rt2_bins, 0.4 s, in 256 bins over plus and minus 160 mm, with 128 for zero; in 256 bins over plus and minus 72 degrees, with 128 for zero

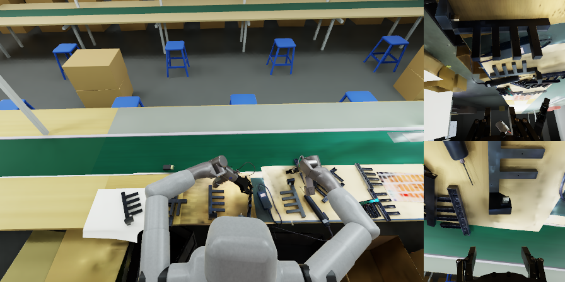R 582 -424 158, 44 -4 -90, -8 99 -9, 70. L 449 -144 200, -12 -69 -71, 99 -17 0, 28. Camera -96 54 1217, 66 0 -75, -1 -100 -2

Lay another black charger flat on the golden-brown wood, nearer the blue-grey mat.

0 128 128 128 128 128 128 0 128 128 83 128 128 128 153
